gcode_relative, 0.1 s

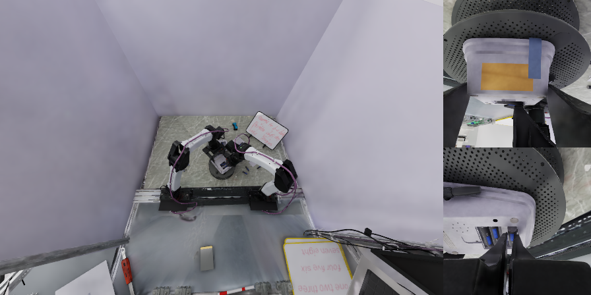R 192 -61 120, 15 12 -98, -77 -61 -19, 6. L 250 14 118, -15 -11 -98, 64 -77 -1, 85. Camera -160 12 972, 50 -3 -87, 1 -100 3

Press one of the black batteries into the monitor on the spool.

T1 G91 G1 X-0.1 Y0.0 Z-0.7 A-0.1 B0.1 C0.2 S6.2
T2 G91 G1 X0.0 Y0.0 Z0.0 A0.0 B0.0 C0.0 S43.8
